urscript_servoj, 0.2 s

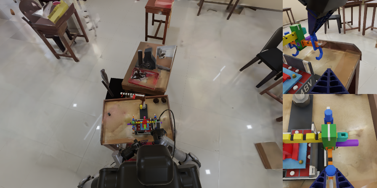R joints -22 -24 39 -136 4 102 -40, 369 -111 162, 67 1 -74, 0 -100 -1, 15. L joints 4 42 -45 -110 160 15 -121, 271 -20 138, 50 -86 -9, -86 -50 -10, 0. Camera 51 19 1338, 50 -1 -87, -4 -100 -2
servoj([-0.3901, -0.4173, 0.6791, -2.3770, 0.0706, 1.7848, -0.7014]) # right
rq_move(219) # right
servoj([0.0618, 0.7296, -0.7799, -1.9273, 2.7866, 0.2672, -2.1082]) # left
rq_move(255) # left

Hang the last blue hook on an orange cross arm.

servoj([-0.3986, -0.4146, 0.6673, -2.3615, 0.0602, 1.7757, -0.7039]) # right
rq_move(255) # right
